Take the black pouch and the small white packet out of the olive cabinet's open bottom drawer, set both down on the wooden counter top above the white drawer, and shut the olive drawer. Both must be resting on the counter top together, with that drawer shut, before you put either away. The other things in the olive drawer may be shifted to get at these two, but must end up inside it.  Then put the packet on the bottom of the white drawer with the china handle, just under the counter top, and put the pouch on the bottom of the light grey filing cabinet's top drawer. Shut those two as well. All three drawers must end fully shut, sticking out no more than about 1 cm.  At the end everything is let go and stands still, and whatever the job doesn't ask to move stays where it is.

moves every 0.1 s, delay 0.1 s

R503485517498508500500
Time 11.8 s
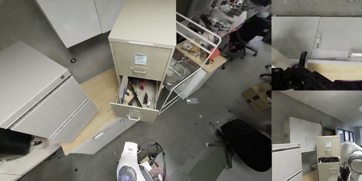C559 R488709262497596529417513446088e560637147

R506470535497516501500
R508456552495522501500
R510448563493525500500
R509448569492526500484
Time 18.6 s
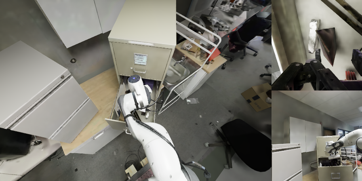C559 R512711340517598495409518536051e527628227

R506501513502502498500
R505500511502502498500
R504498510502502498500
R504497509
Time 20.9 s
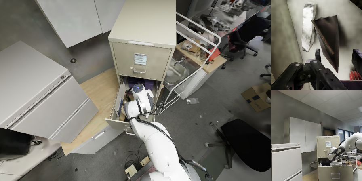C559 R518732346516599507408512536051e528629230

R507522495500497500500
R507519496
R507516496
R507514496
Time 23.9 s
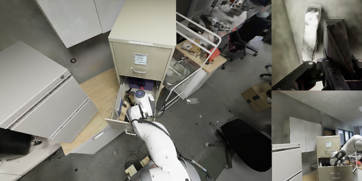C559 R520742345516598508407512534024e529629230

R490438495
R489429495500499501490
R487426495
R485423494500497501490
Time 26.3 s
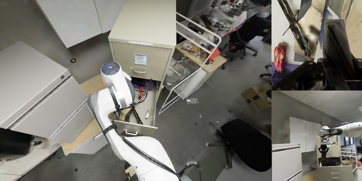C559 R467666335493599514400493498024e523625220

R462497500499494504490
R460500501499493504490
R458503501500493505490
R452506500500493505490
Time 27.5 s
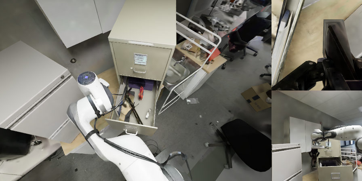C559 R437676330486598513403488481024e515629224

R469516497500496504490
R469519497500496503490
R469522497500496503490
R465527495500496503490
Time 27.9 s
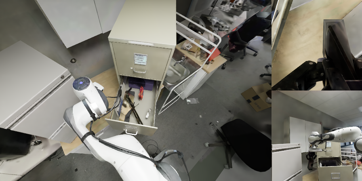C559 R427684327483598512404487476023e513630225

R473520497500497503490
R473523497500497502490
R474525497501497502490
R470530496501497502490
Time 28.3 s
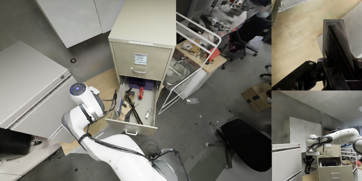C559 R421691325482598511405486472023e511631226

R477523498501497502490
R478525498
R478528499501498501490
R476533498501497500490
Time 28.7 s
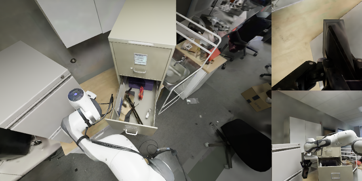C559 R414701322481598511406485469023e508633227

R480525500
R480528500
R479530500501499500490
R478535499501499500490
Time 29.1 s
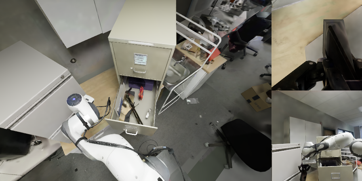C559 R409711320482598510407486465023e505635229

R482527500
R482530500501500500490
R482532501
R481537500501500500490
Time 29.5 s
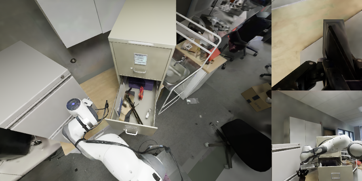C559 R405720319482598510408487463023e503637231

R484528501
R485530501500501499490
R485533501
R484538501501502499490
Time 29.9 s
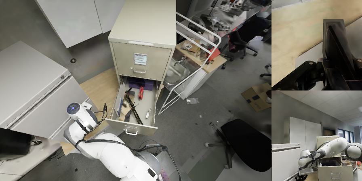C559 R401732317484598509409489461023e499641234

R487529503
R488532503501502499490
R489534504501502498490
R489540504501502498490
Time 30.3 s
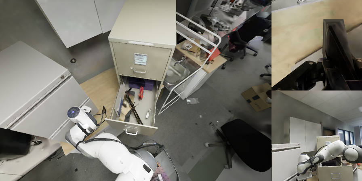C559 R399741316486599509409491460023e496644235

R490530505501503499490
R490533506501503499490
R491535507501503498490
R491539508501503497490
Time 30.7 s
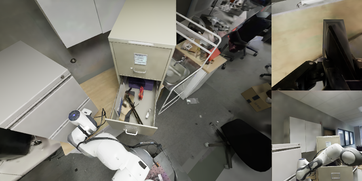C559 R398753314488599509409493459023e493649238

R490543508501503497490
R489543509501503498490
R488532511501503499490
R489527512501504500490
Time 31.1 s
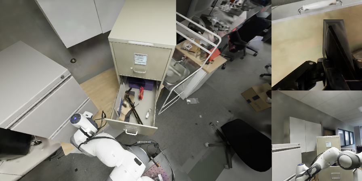C559 R398766313492599508409496459023e489654240

R490521513501504500490
R491518512501503500490
R491515511502503501490
R491513511502503501490
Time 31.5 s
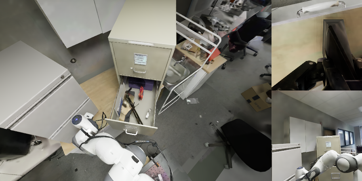C559 R397772314493599508409497459023e487658241

R491511511502503501490
R492510510501503501490
R492509510501503501490
R492509510501503501490
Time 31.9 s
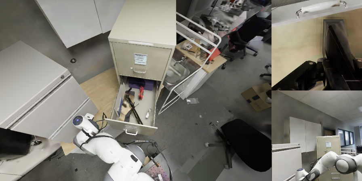C559 R397776314493599508409496459023e487659242

R492509510501503501490
R492507511502503501490
R492504511502503501490
R493502510502503500490
